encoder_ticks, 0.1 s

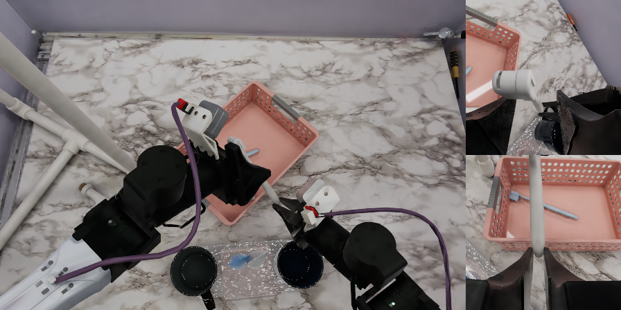R joints 34 61 26 19 -11 -6, 271 -85 157, 67 69 -27, 72 -69 4, 12. L joints -41 84 60 8 10 -34, 318 -29 237, 60 -75 -29, -53 -63 57, 45. Camera 148 0 756, 34 1 -94, 2 -100 0
2429,2740,2340,2269,1922,1979,12,1587,3007,2731,2138,2166,1664,45

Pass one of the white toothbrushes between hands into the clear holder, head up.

2429,2739,2346,2289,1929,1977,0,1584,3009,2748,2145,2159,1657,46
